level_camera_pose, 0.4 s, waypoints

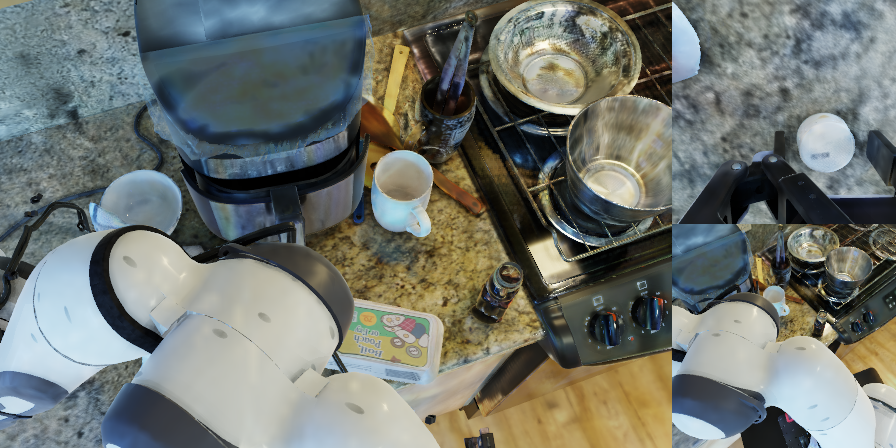R -442 1050 273, 0 100 0, -58 0 -81, 61. Camera 1070, 0 91 42, 100 0 0
R390763318500600500442500419061

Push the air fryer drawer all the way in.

R396743318500600500442500419061
